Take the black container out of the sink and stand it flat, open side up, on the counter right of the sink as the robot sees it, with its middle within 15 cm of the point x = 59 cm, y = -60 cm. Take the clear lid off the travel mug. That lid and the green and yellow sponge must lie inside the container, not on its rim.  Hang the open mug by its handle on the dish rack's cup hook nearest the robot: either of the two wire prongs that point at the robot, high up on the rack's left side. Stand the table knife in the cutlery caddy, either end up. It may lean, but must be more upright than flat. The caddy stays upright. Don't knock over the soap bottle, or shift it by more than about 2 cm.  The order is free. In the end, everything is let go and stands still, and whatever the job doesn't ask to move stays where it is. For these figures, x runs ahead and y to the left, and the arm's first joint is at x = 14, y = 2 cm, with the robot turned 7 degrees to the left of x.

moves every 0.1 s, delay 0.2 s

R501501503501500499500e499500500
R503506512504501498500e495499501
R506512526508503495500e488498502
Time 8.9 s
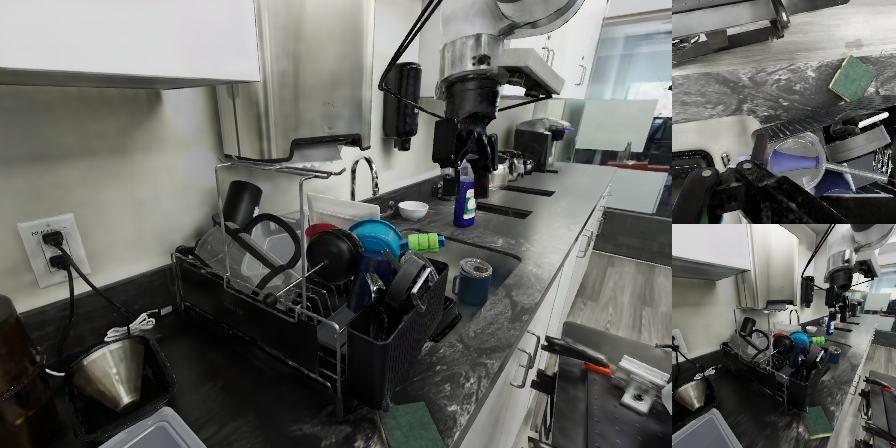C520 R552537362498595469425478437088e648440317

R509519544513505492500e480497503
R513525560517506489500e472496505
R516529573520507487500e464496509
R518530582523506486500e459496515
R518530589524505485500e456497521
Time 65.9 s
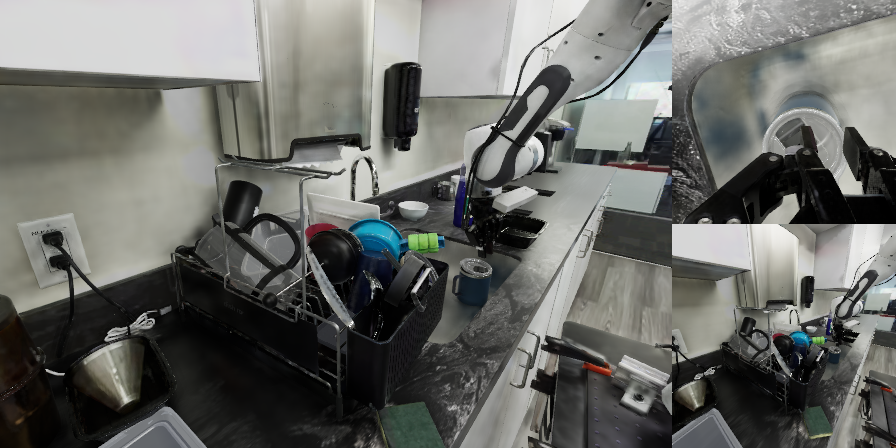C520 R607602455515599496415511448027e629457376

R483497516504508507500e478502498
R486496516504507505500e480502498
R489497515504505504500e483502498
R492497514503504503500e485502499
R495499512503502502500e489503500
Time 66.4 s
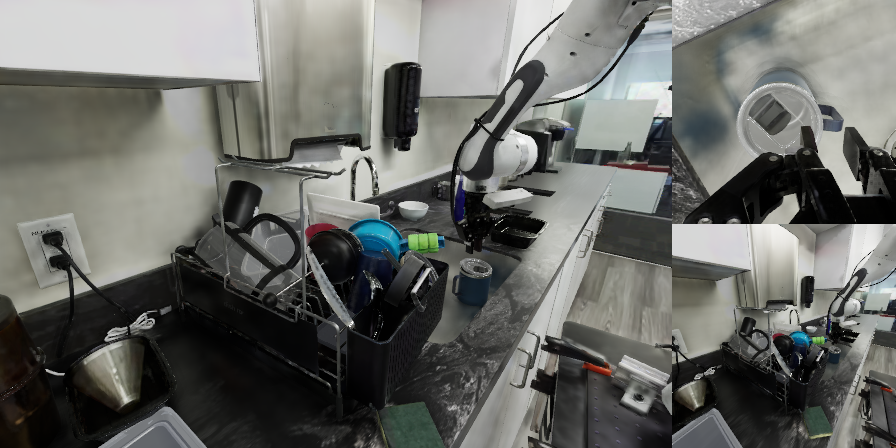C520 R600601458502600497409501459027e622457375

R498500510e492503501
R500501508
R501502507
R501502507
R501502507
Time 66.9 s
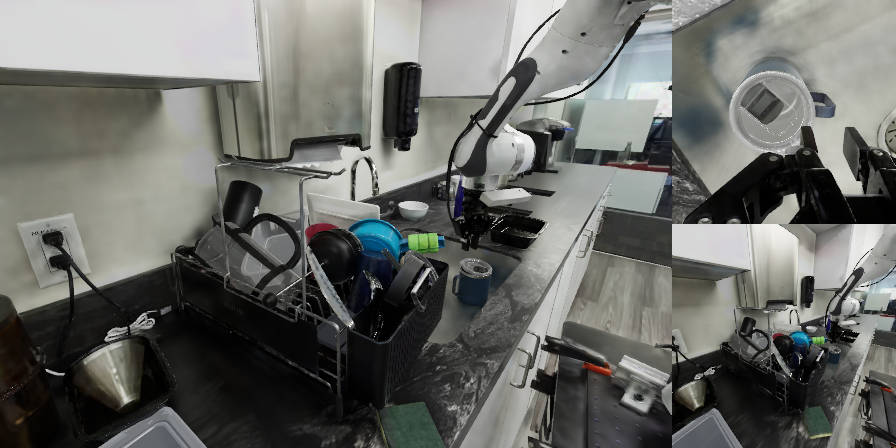C520 R598599459498600498407498462027e620457374

R500503506
R500503505
R500504504
R500504503
R500504502
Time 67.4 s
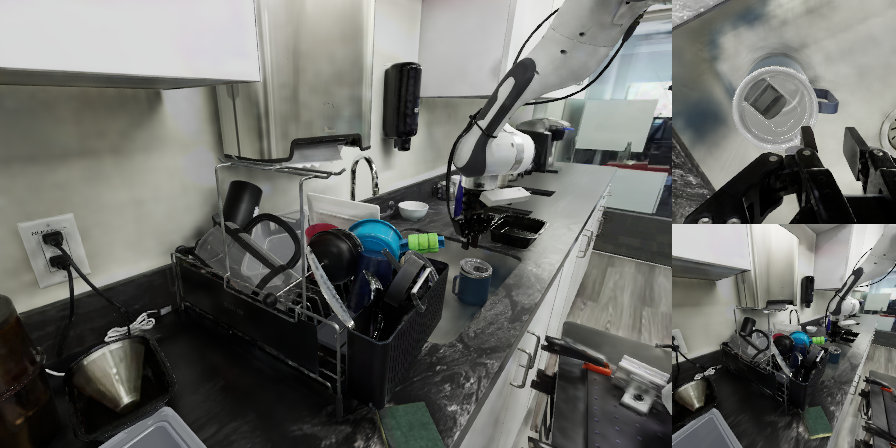C520 R598599460499600500408499462027e619457374

R500504502
R500503501
hold
hold
hold
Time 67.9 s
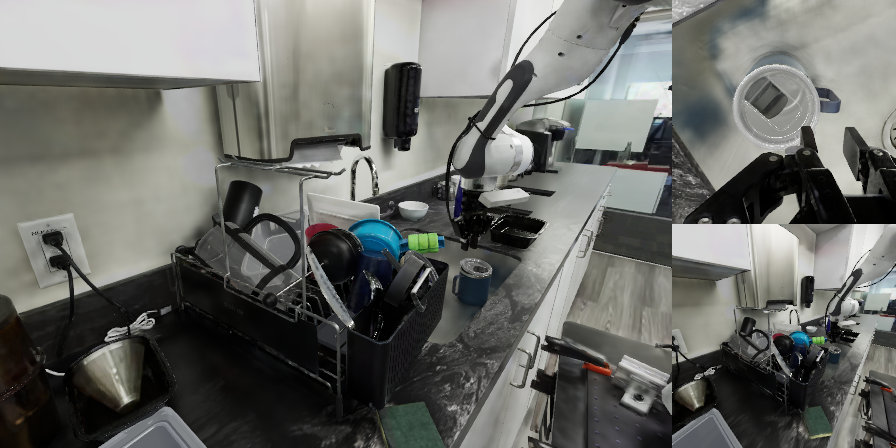C520 R598600461500600500408500462027e619458375

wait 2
R501513497
R502524496
R502526495
R501530495
R500527496
R499523498
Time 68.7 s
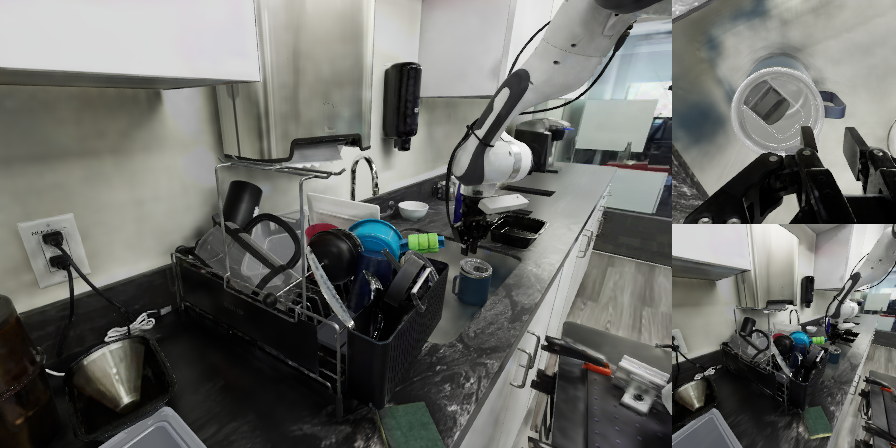C520 R599605461500600500408500462027e618460377

R498520499
R497512500
R497510500
R496509501
R497509500
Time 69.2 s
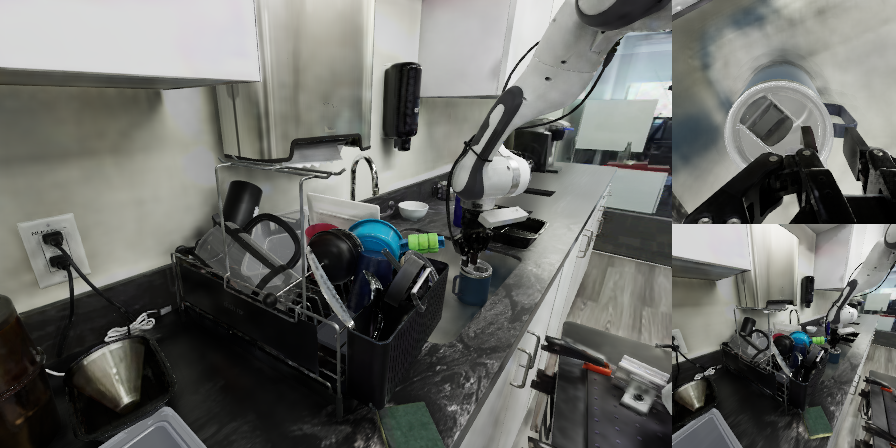C520 R600613460501600500408501461027e616464381

R497511500
R497512500
R497511500
R496507500
R496504501
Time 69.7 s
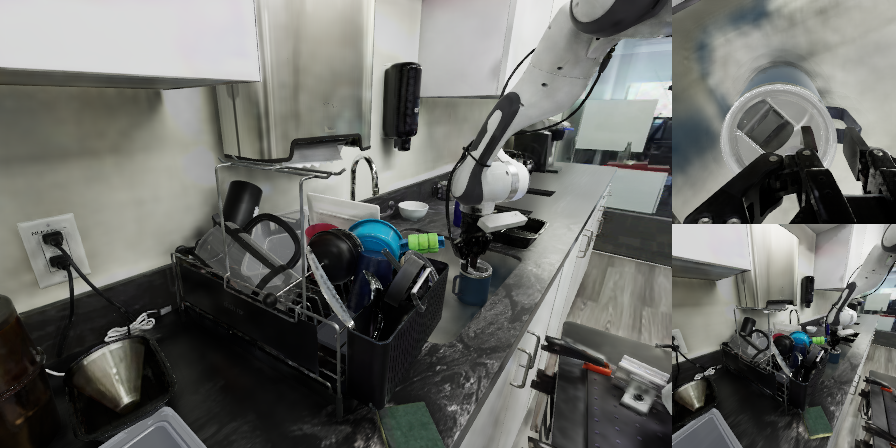C520 R600616460501600500408501461027e616466382

R496502501
R497501500
R497501500
R498501500
hold
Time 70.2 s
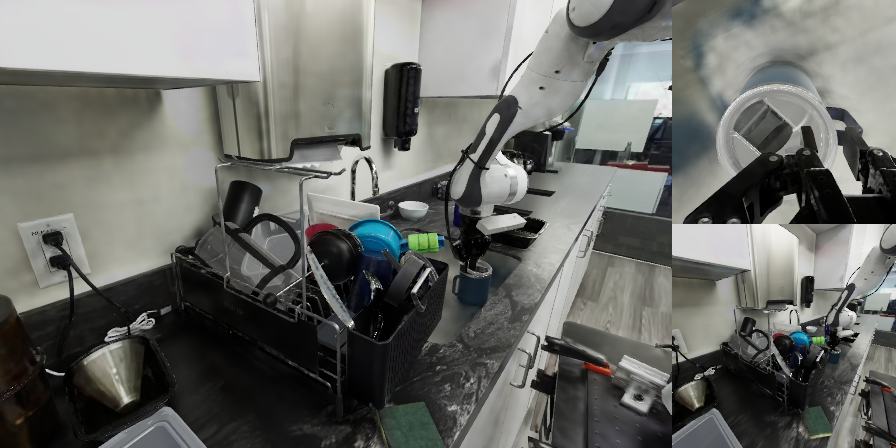C520 R599617460501600500408501461027e616467383

hold
hold
hold
hold
hold
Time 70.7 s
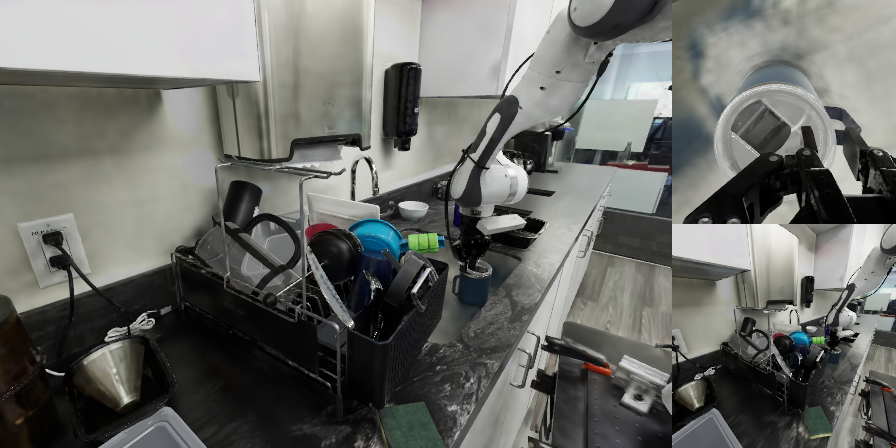C520 R599618460500600500408500462027e616467383

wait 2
R500500499500500499474
R500500499500500499474
R500500499500500499476
R500500499500500499486
R500500499500500499491
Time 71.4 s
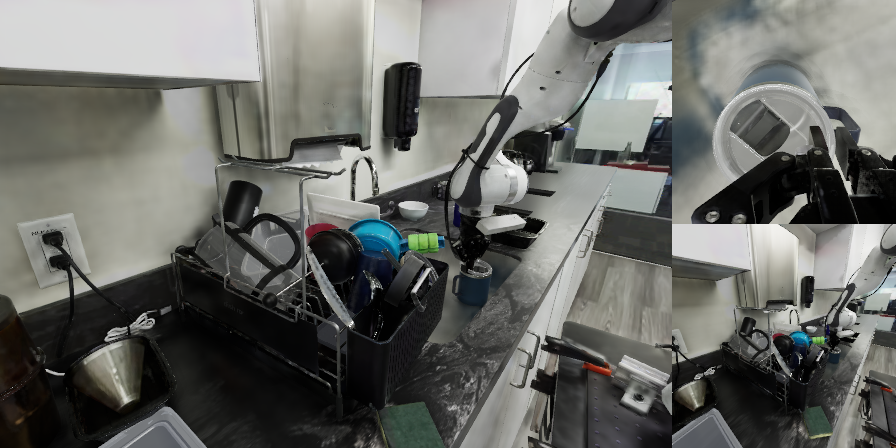C520 R599618460500600500408500462012e616467383

R500500499500500499491
R501500499500501499491
hold
hold
hold
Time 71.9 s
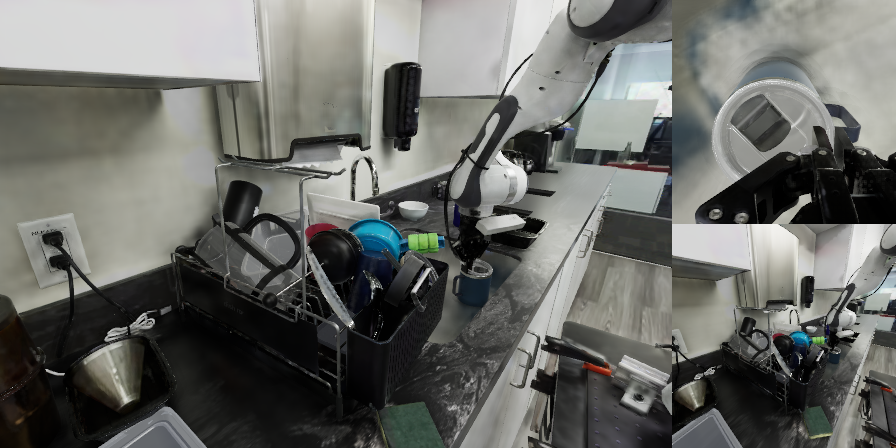C520 R598618460500600500408500461009e616467383

hold
R501491499
R501482499
R501471499
R501461498
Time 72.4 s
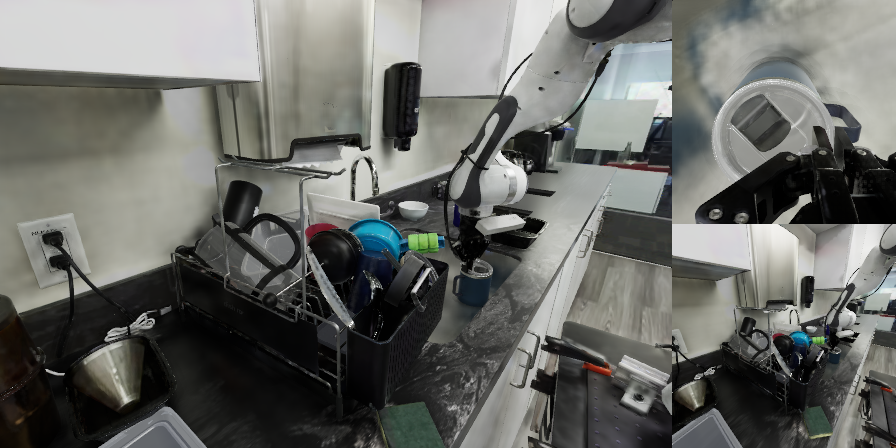C520 R598618460500600500407500462009e616466383

R501451498
R501445496
R502457493
R503471490
R504484489
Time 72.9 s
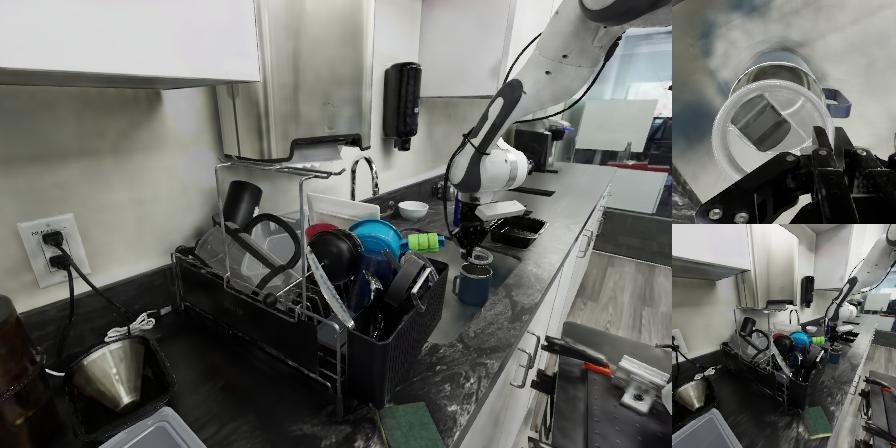C520 R598607463500600501407500463009e617462379

R504492489
R503494490
R503493491
R502492493
R501493495
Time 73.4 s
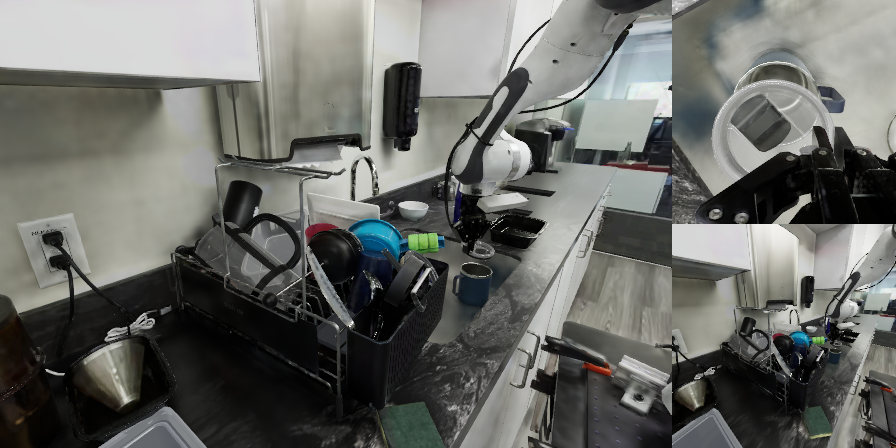C520 R598603461500600501407500463009e618459376

R501494497
R500497499
hold
R500502501
R500503501
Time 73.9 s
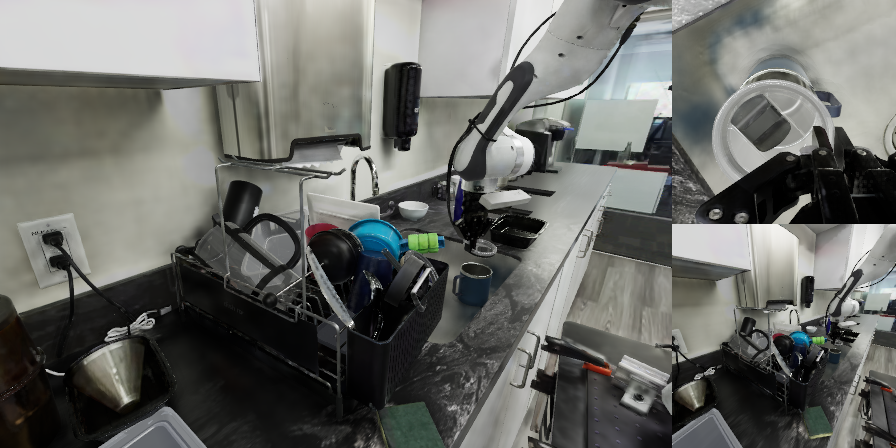C520 R599601460500600500407500462009e619457374

R500503501
R500502502
R500502502
R500502502
R500502502
R500502502
R508494510
R516485518
R523477526499499500491
R527471530
R528468531
R528467530499497500491
R528470529
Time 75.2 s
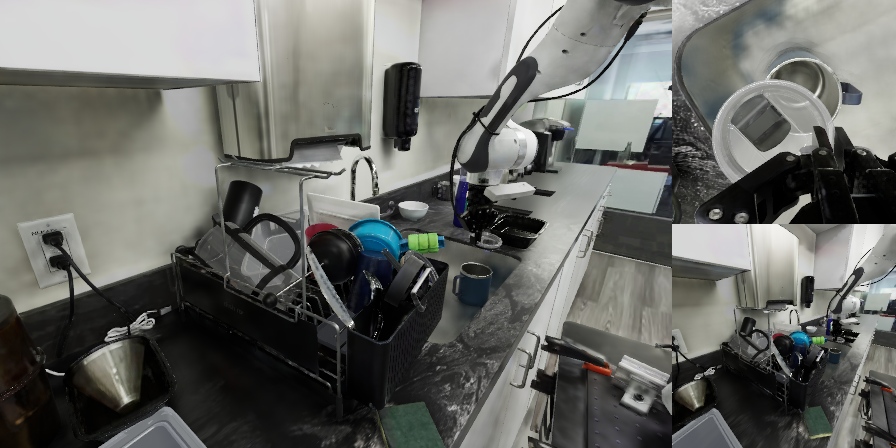C520 R605596466501600500407501464009e621457375

R528472529498498500491
R530476530
R531479531
R533486533499499501491
R533491535
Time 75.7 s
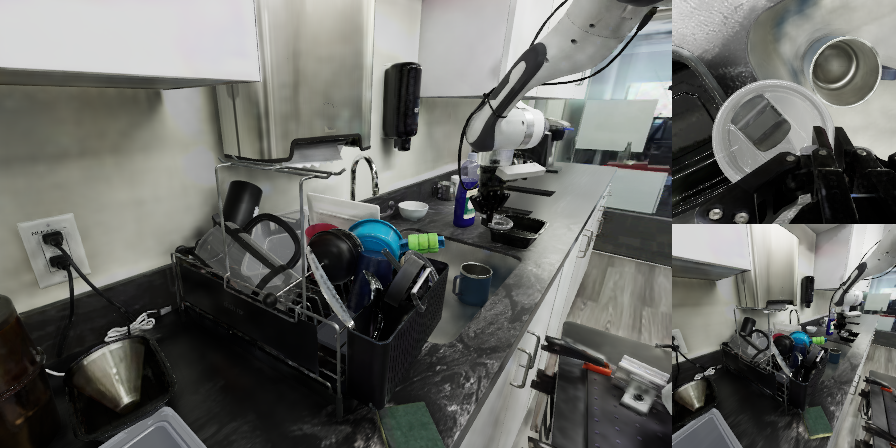C520 R616585475502600499406502465009e624457375

R533497536500500501491
R533501537
R533504537500500502491
R532505537500501503491
R532506537500501503491
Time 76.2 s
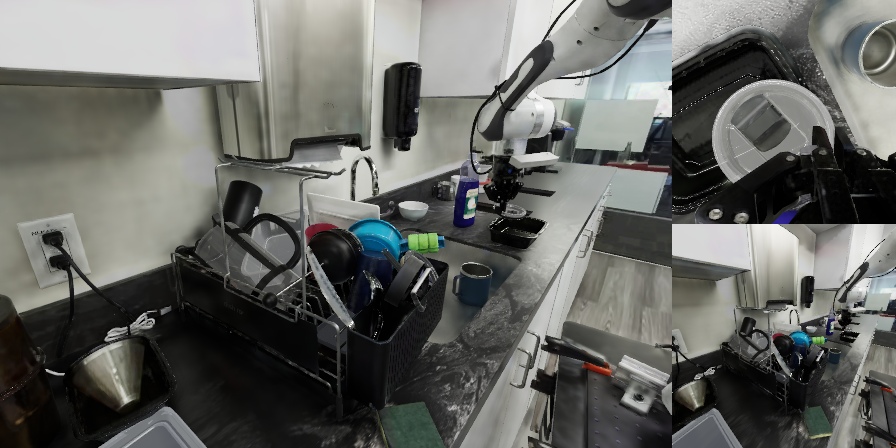C520 R630581486503600499405503468009e628460379

R531507537500501504491
R531507538500501504491
R531508538500501504491
R525516535500500504491
R519524531500500504491
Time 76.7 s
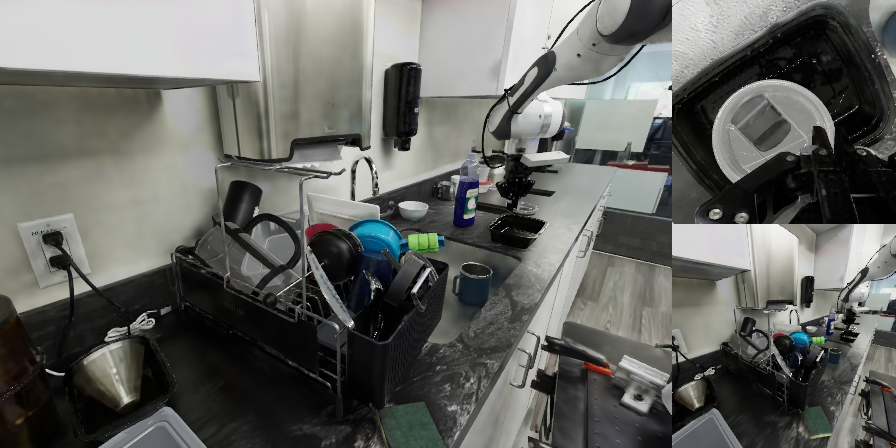C520 R645582496503600500404503473009e632467386

R509534523500499503491
R501537517500498503491
R495530513501497503491
R494526512502497503491
R494521512502497504491
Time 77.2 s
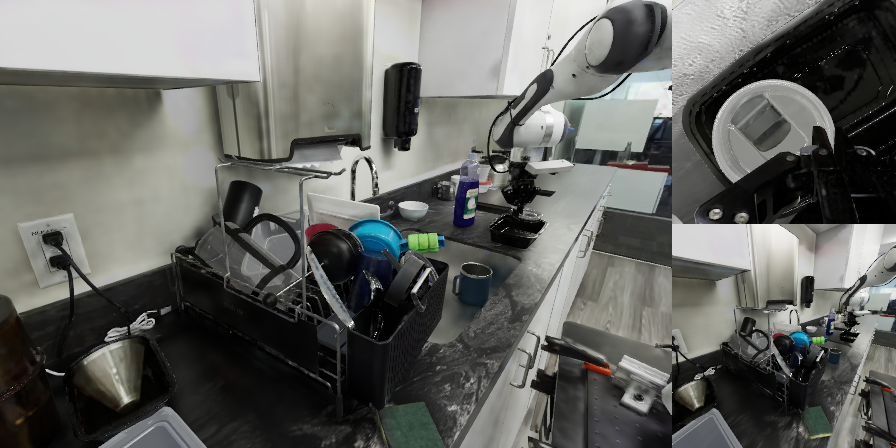C520 R652590501503600498403502476009e635476393

R494519511502497504491
R494514511502497504491
R494513511503497503491
R494512511503497504491
R494512511503497504491
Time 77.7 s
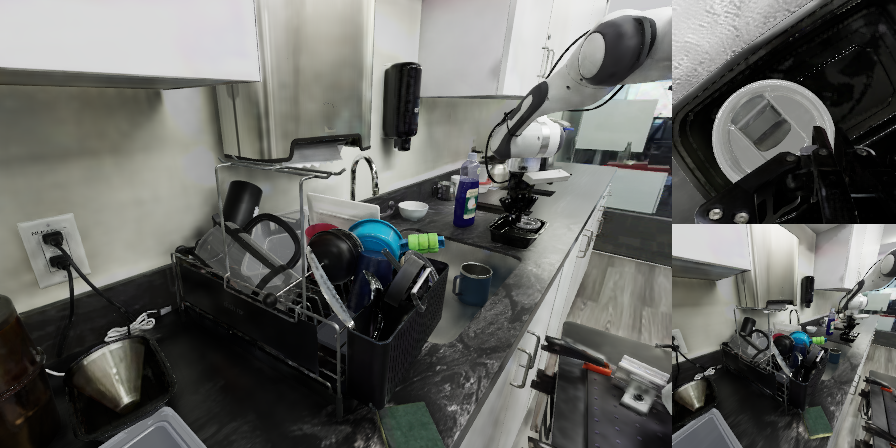C520 R652597502503600497403502476009e635480395

R494513510502497504491
R495514510502497504491
R495513510502497504491
R495510510503497504491
R495507510503497504491
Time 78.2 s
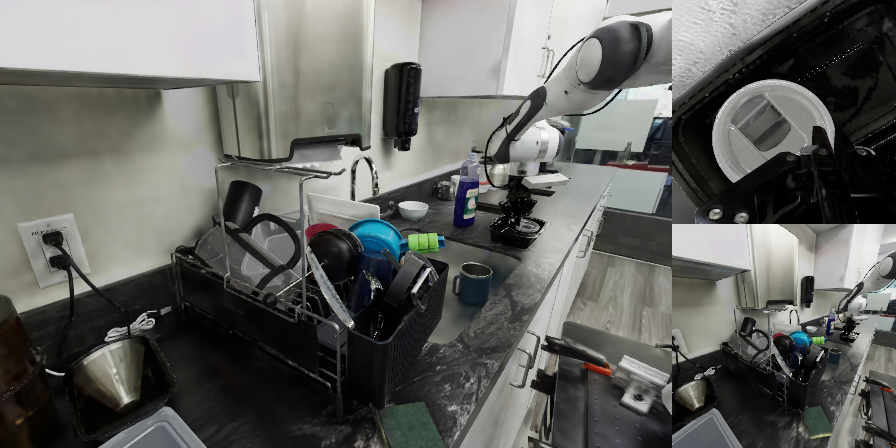C520 R652600502503600497403502476009e635482396

R494505510503498504491
R494503510502498504491
R494503509502498504491
R496503508502498503491
R498503506
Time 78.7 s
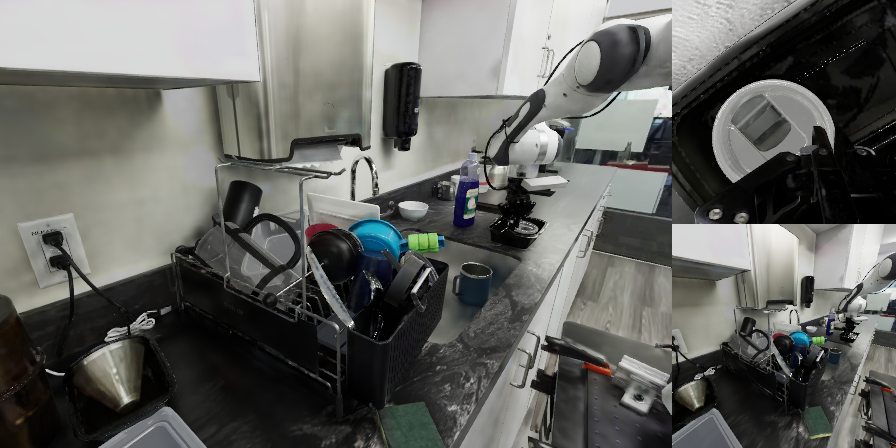C520 R652601503502600498403502475009e635483397

R499503503
hold
hold
hold
hold
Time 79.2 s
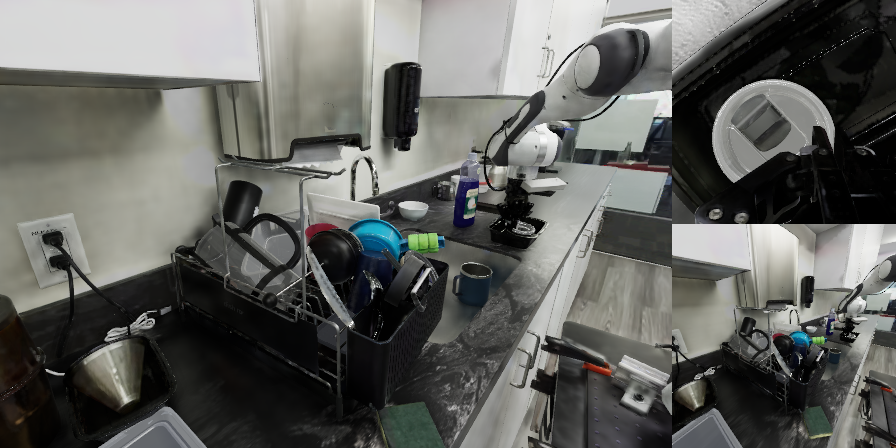C520 R651602504500600500404500474009e636484397

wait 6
R500499499500500500516
R500499499500500500516
R500499499500500500516
R500499499500500500507
hold
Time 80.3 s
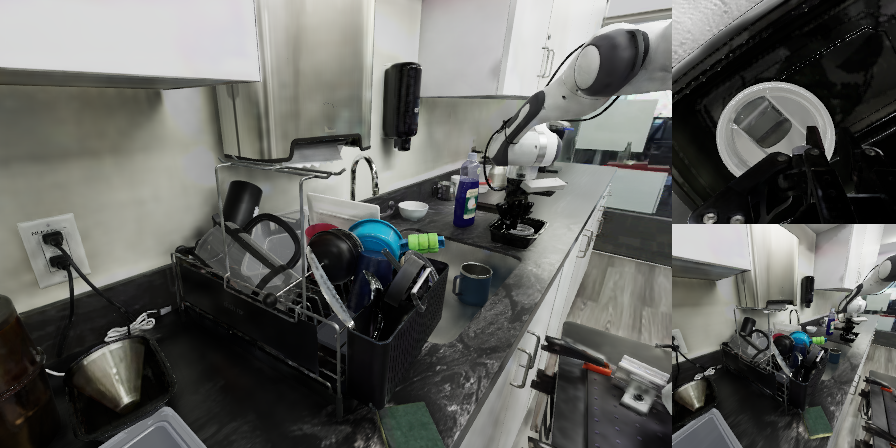C520 R651602505500600500404500473022e636484397

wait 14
R500486499
R500471499
R499458497499501500500
R498451493499503500500
R492458483498510499500
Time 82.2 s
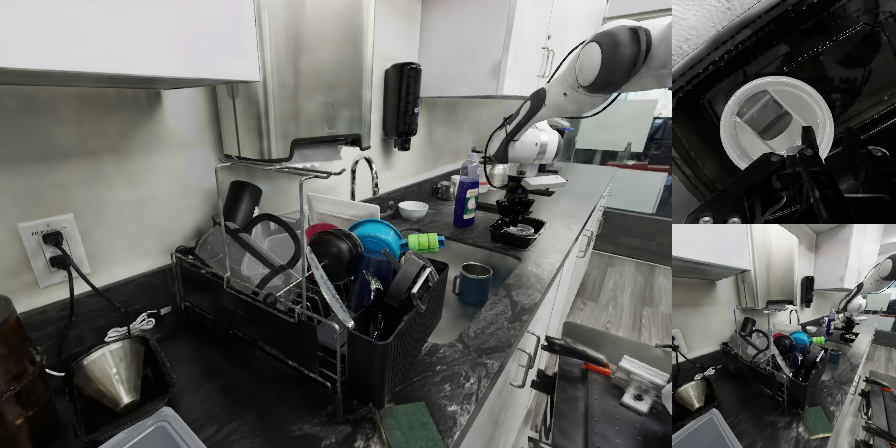C520 R651599505499600501404500474025e636482396

R485468474498517499500
R478485466497524499505
R474497462497527499505
R474505462498529499500
R476508464499530499500
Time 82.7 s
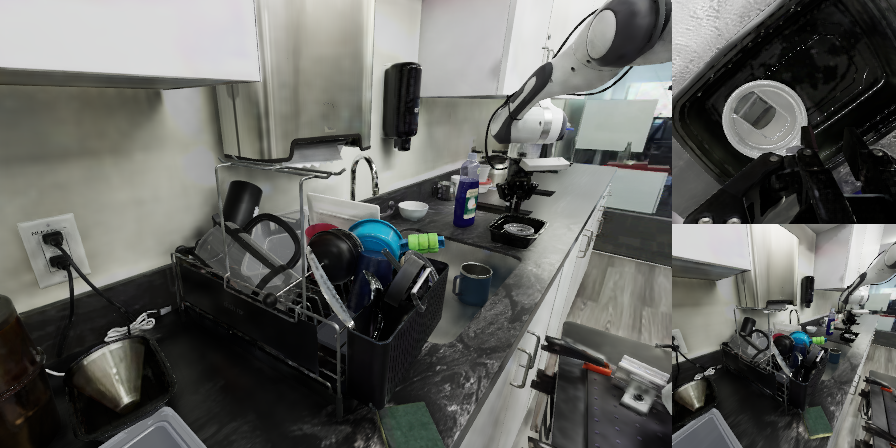C520 R647586500499600501401499488029e634473390

R477508465500530499500
R478507466500530499500
R478506466501530499500
R477505467501530499500
R477505467501530499505
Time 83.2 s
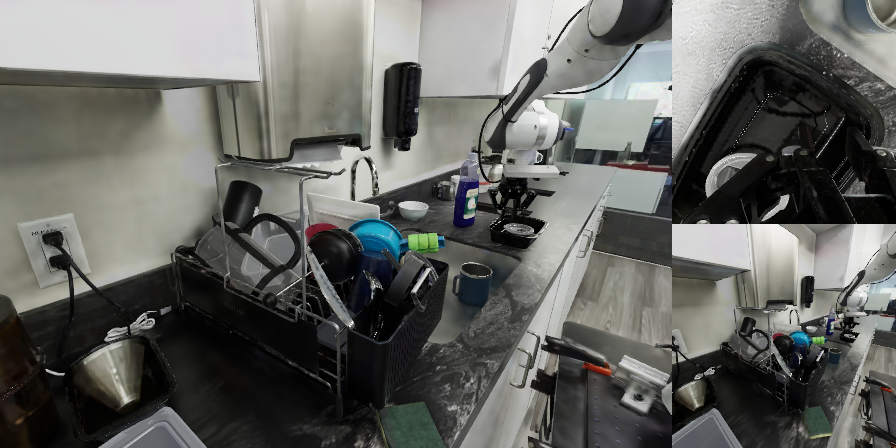C520 R637589488499600499402500522031e628465384

R476505468501531499505
R476506469501531499500
R476507469501530499500
R476510470501530500500
R477511470501530500500
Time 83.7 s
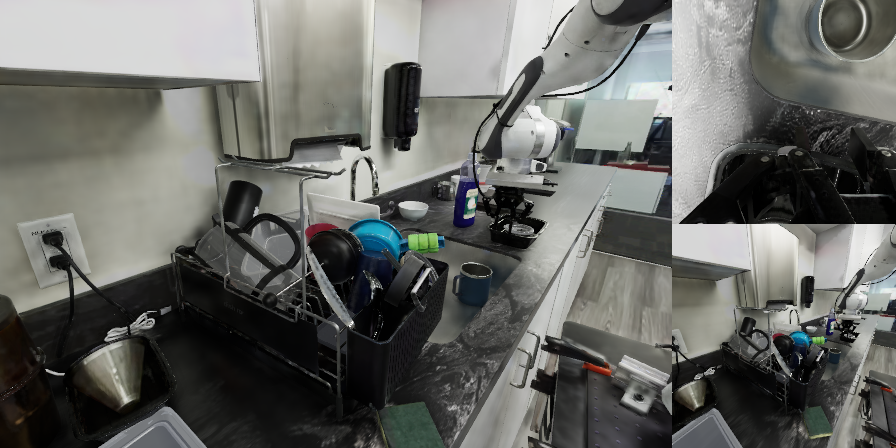C520 R628593476500600499416500555036e622460378

R477514471500530500500
R477515472500530499500
R478517475501528499500
R480516479501525499500
R484514483501522499500
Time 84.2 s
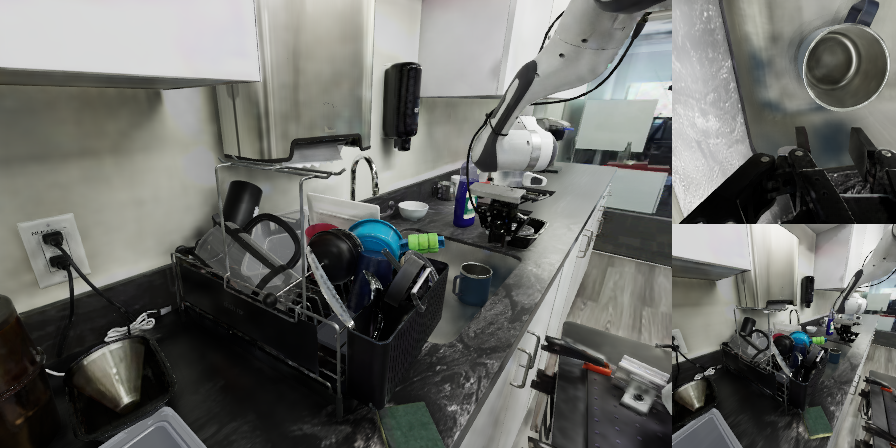C520 R619599463499600499440501580036e618458374

R490508492501515499500
R493506496501513499500
R493505498501512499500
R493505499501511499500
R493505500501510499500
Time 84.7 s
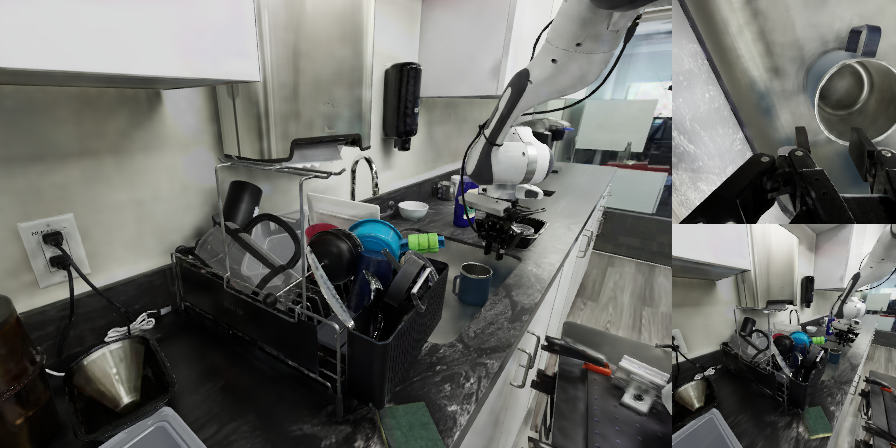C520 R614605456500600499458501591036e614458373

R493505501501509499500
R493505502501508499500
R494506502501508499500
R494506502501508499500
R495505504501506499500
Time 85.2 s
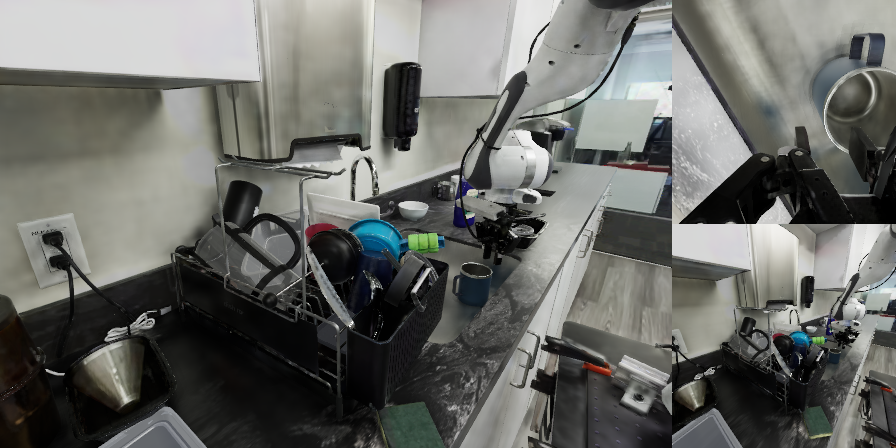C520 R612606453499600499467501594036e612458372

R497504507501505499500
R498502509501504499500
R498502509501503499500
R498502509
R498502509
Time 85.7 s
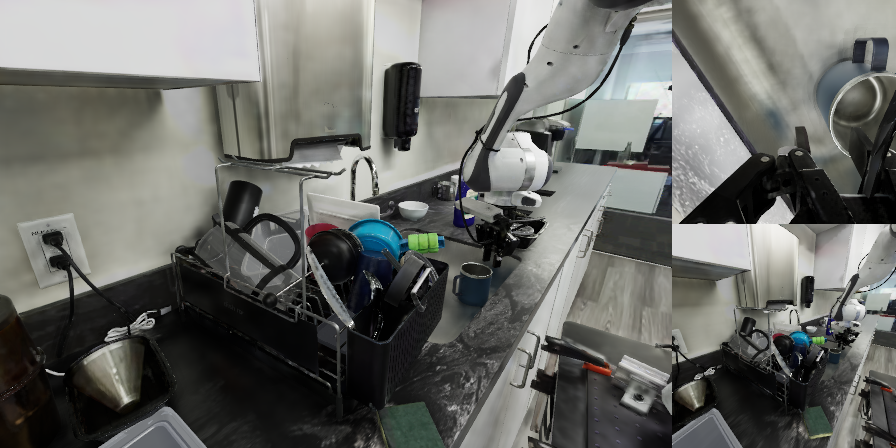C520 R611607451499600499471501596036e612458372

R498502509
R499502508
R499503507
R500503506
R500502503
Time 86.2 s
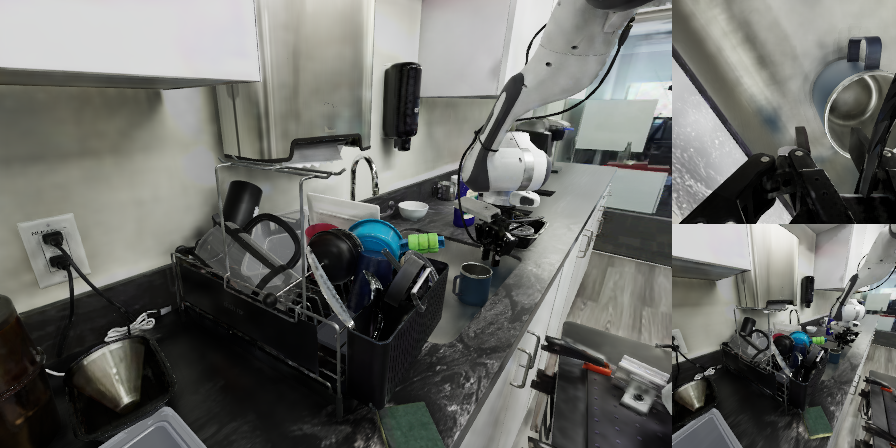C520 R611607452500600500473500596036e611458372

hold
hold
hold
R500498498
R500498498
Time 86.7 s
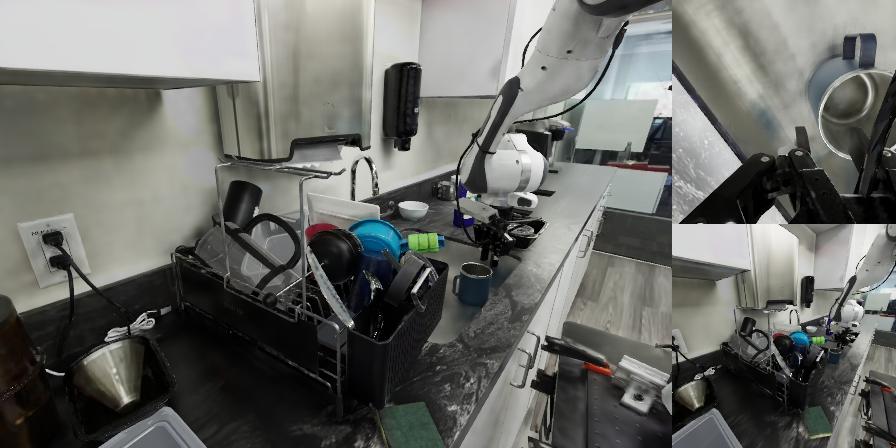C520 R611608454500600500473500596036e610459373

R500498498
R500498498
R499499498
R499499498
R499499498
R500512500500498501500
R500523502500496501500
R500526502500495501500
R502531504500496500500
R502531507501497500500
R502530508502497500500
R501527509502497501500
R501523508502497501500
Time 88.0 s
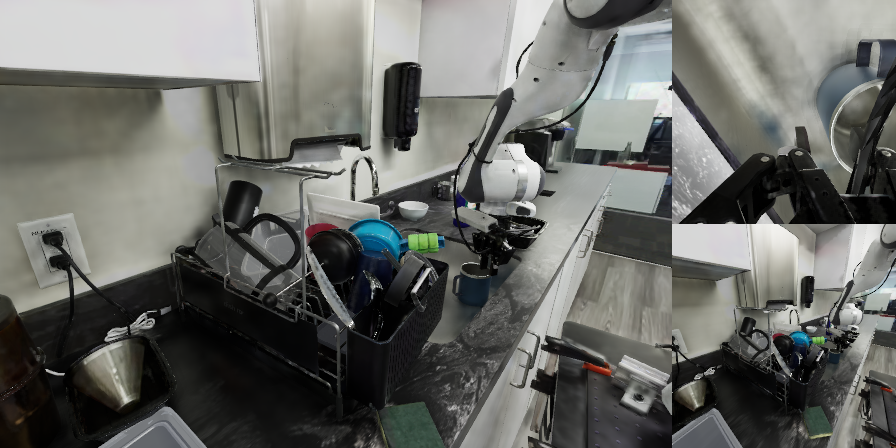C520 R610615452501600498471502596036e609463377

R501519508502498501500
R502517508502498501500
R501516508502498501500
R501516507502498501500
R501516507502498501500
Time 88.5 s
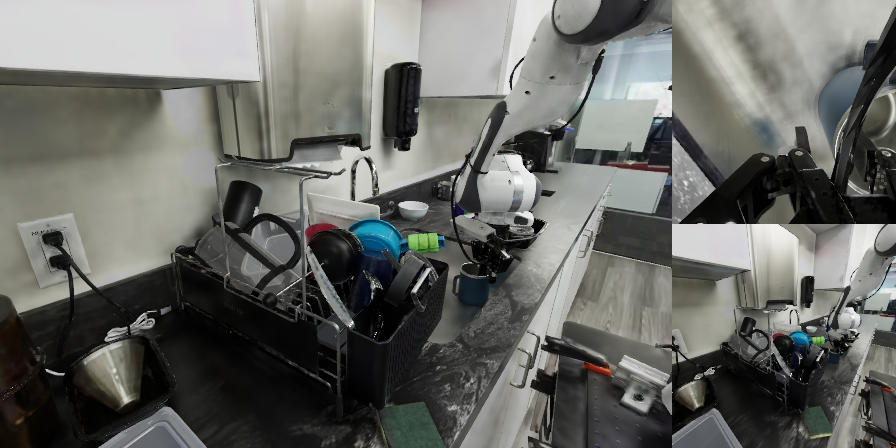C520 R610621452501600498471502596036e608467380

R501513507502498501500
R501510507502498501500
R501508507502498501500
R501506506502498501500
R502506505
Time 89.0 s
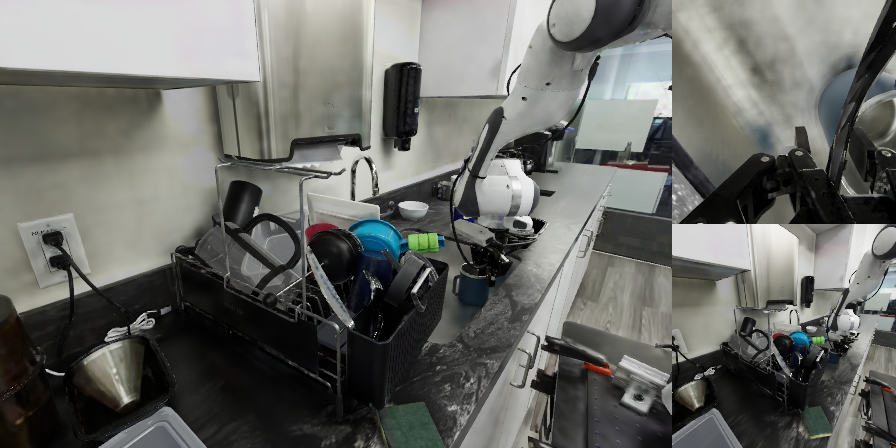C520 R610624453501600498471502596036e608469382

R502504503
R500503501
R499501500
hold
hold
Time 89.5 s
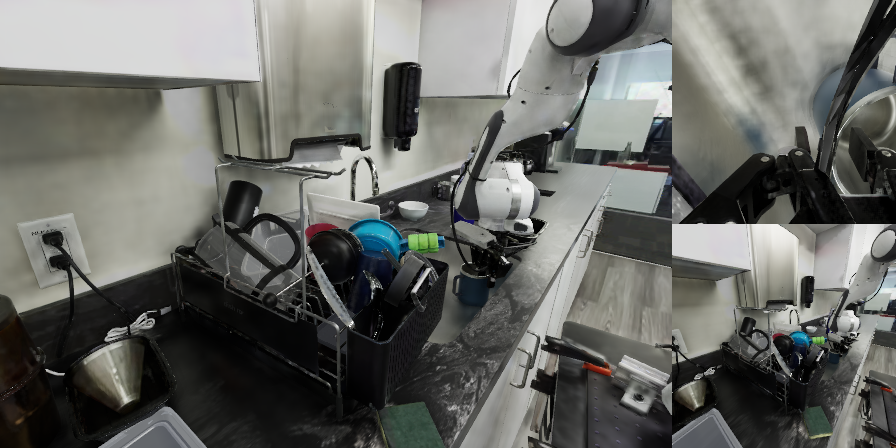C520 R611625454500600500469500595036e609470383

hold
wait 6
R500499499500500500465
R500499499500500500465
R500499499500500500468
R500499499500500500478
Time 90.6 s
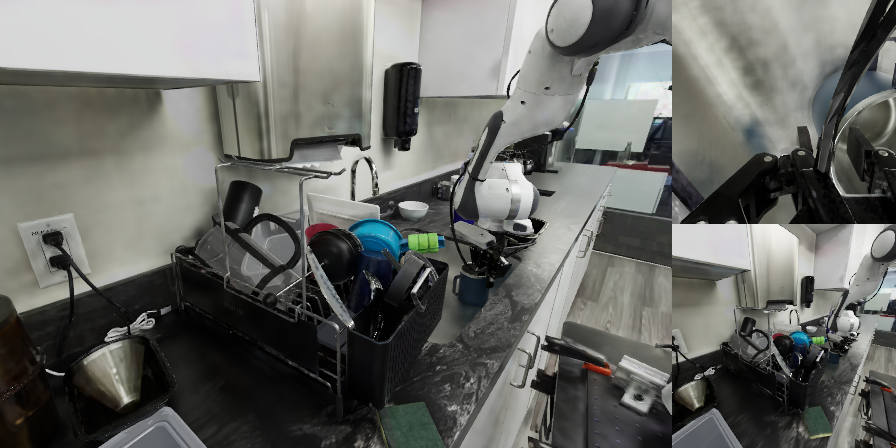C520 R611626454500600500469500595028e609470383

R500499499500500500488
R500499499500500500495
R500499499500500500495
R500499499500500500495
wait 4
R500490499
R500481499
R500469498
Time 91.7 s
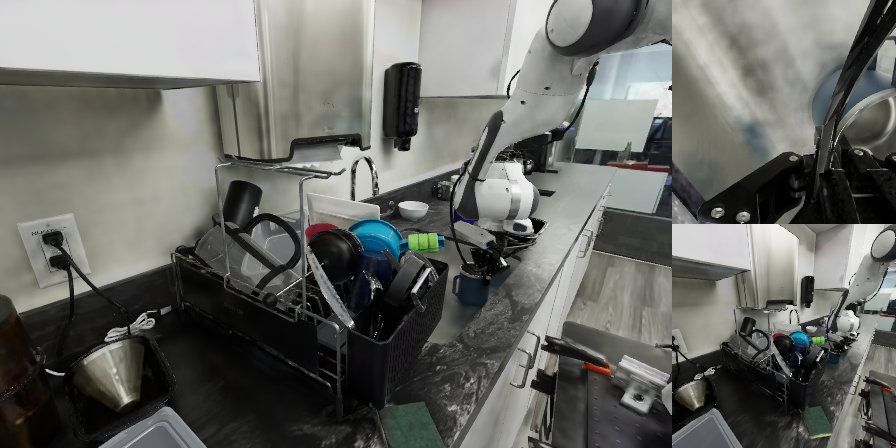C520 R611625454500600500469500595006e609470383

R500459497
R500450497
R500445496
R500457495
R500471494
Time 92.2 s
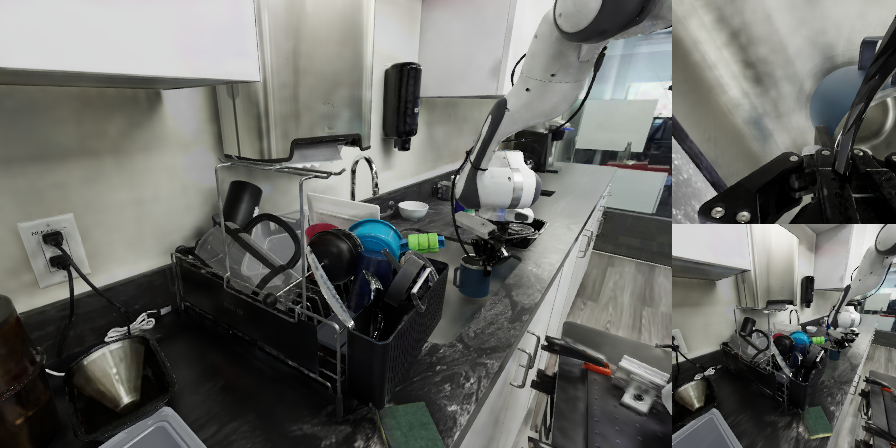C520 R611617456500600501468499595006e608465379

R501484494
R502492495
R502495497
R501496500
R500497501
